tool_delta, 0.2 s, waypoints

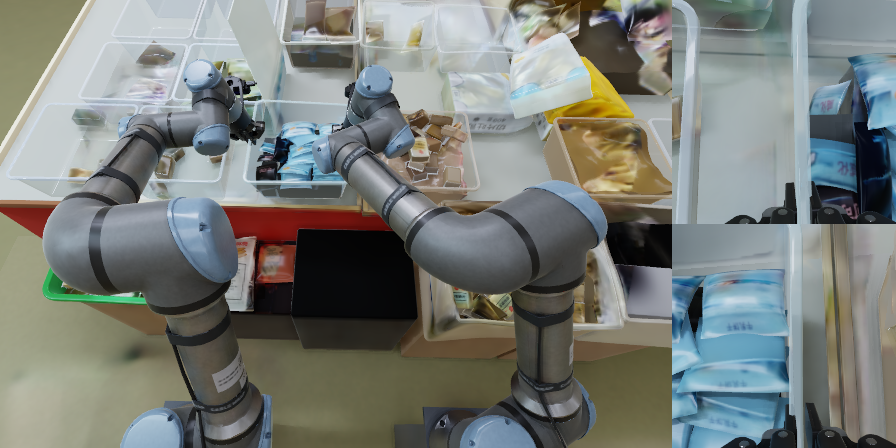R 51 836 730, -13 96 27, 99 14 -2, 11. L -239 830 735, 14 95 26, 99 -14 -2, 11. Camera 999, 1 88 48, 100 -1 0

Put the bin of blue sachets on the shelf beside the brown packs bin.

R506501514500500500489 L506498514500499500489
